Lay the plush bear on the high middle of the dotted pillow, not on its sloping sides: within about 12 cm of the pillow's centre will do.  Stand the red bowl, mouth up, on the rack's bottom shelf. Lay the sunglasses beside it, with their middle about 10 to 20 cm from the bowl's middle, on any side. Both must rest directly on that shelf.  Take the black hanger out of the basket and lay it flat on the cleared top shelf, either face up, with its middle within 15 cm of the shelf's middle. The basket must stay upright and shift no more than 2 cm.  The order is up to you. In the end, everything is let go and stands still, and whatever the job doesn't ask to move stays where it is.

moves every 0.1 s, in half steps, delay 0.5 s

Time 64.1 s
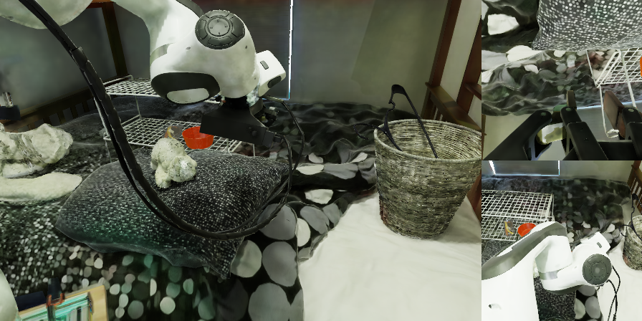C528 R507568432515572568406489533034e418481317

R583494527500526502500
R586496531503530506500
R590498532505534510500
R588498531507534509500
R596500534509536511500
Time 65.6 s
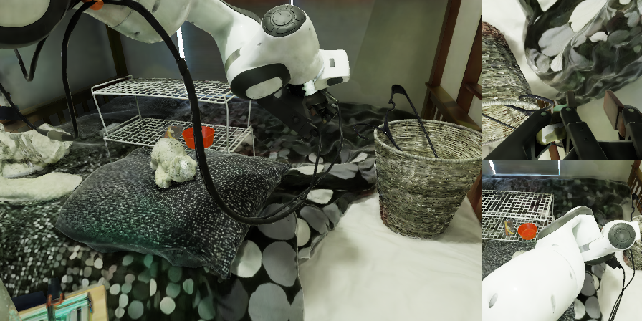C528 R551568444536571560441468574034e438492340

R564498537507526513500
R556498534505522511500
R539498528503516508500
R533496525503514506500
R526496521503512506500
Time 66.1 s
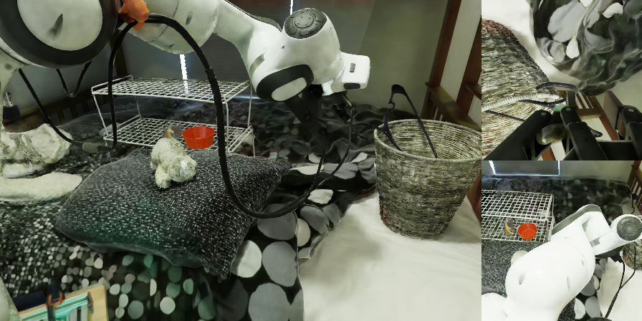C528 R565570447541571557460458581034e445499348

R524496520501510506500
R522496518500510504500
R522496516500510504500
R520496516500510504500
R520496516500510504500
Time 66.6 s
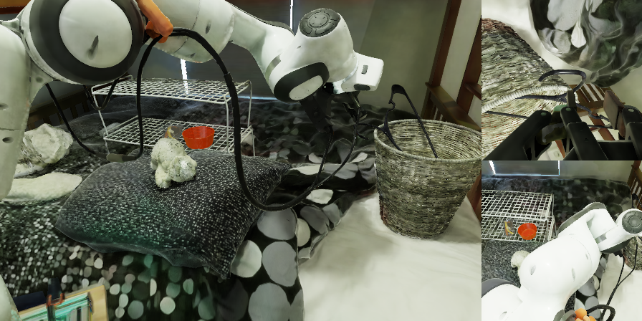C528 R573570451543571556471453583034e449505353

R514496515498508504500
R509496513498506502500
R503494512
R501494510
R499494508
